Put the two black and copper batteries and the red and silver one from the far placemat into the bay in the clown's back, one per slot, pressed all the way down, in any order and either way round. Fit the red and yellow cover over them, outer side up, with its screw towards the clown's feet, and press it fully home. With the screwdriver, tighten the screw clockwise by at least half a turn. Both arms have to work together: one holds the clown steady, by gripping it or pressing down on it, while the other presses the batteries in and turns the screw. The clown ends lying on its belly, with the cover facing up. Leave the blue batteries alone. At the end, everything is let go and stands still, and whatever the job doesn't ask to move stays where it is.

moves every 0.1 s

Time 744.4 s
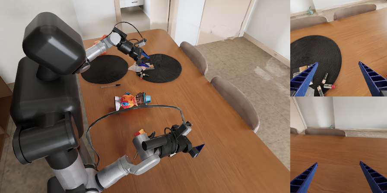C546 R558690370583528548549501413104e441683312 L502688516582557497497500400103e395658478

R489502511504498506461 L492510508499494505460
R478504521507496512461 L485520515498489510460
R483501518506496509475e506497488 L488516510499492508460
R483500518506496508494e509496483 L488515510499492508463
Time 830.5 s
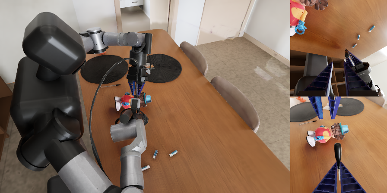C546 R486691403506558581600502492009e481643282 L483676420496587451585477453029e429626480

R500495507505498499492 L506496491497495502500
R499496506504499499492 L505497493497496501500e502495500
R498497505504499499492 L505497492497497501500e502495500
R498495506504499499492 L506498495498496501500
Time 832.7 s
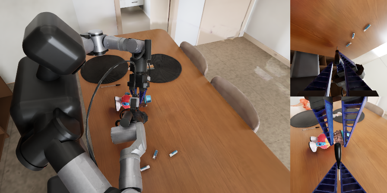C546 R485689407505551586600500494009e480645281 L486680411500584445589475462029e429629479

L497511494
L498509496
L498509497
L498508496
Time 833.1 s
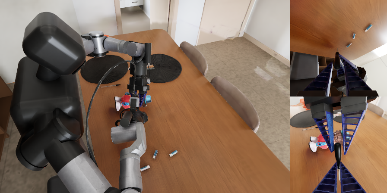C546 R485689407505551586600500494009e480645281 L486683409500584445589475462029e429630479

L498508496
L498507496
L498505498
L499503500
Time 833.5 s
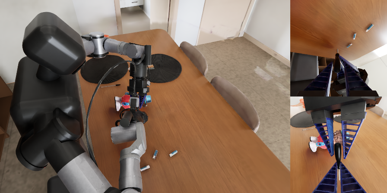C546 R485689407505551586600500494009e480645281 L486685408500583445589475462029e430631478

L499502501
L499502501
L499502501
L499502501
L499502501
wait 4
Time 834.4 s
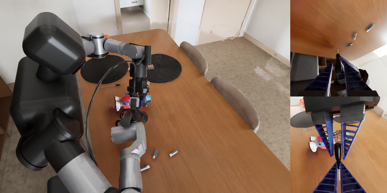C546 R485689407505551586600500494009e480645281 L485685408500583445589475462029e429632478

L500500500500500500471
L500500500500500500471
L500500500500500500484
L500500500500500500486
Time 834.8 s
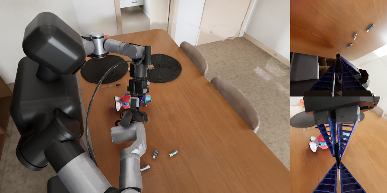C546 R485689407505551586600500494009e480645281 L485685408500583445589475462015e429632478

L500500500500500500486
L500500500500500500486
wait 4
R500500500500500500540
R500500500500500500540
R500500500500500500540
R500500500500500500527
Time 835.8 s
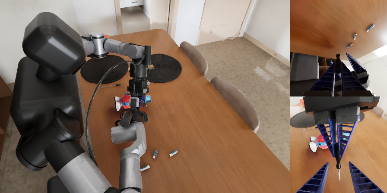C546 R485689407505551586600500494055e480645281 L485685408499583445589475462015e429632478

R500500500500500500514
R500500500500500500505
hold
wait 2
R500495491501503507500 L494498509502493502490
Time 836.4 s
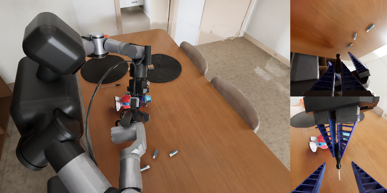C546 R485688406504550586600502494065e480644281 L485685409500584445590476463015e428631479

R500489481503506513500 L487497518504486504490
R506495489503508514500 L484497520506484504490
R509503501503508515500 L483497518506484503490
R513508509504508515500 L483496518505484503490
